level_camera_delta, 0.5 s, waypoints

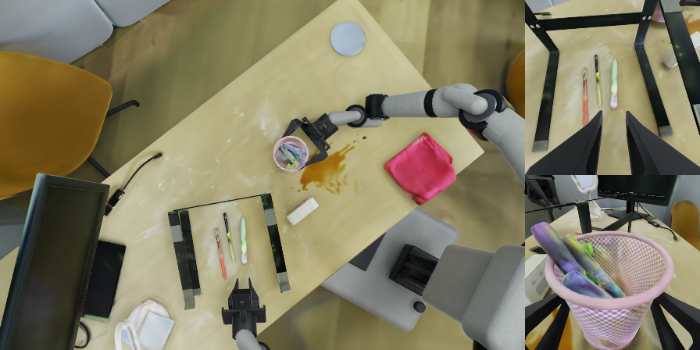R 79 1127 135, -77 18 -62, -63 1 78, 84. L -43 1091 -193, -4 64 77, 100 0 5, 26. Camera 1200, 0 100 7, 100 0 0

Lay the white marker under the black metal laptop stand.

R546494599500535501493 L500431482500501500501
